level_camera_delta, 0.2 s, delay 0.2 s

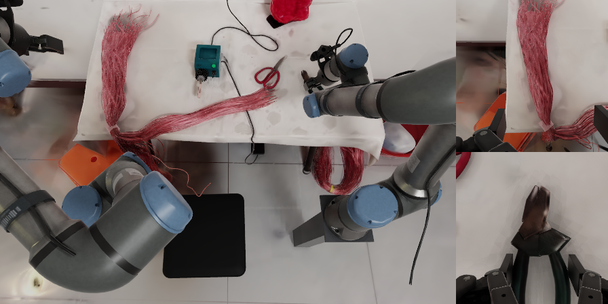R 330 1018 694, -15 94 30, 90 0 43, 57. L -493 619 537, -1 87 48, 100 0 2, 87. Camera 1038, -1 93 37, 100 2 0

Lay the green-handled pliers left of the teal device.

R500446501500500500460 L500500500500500500501
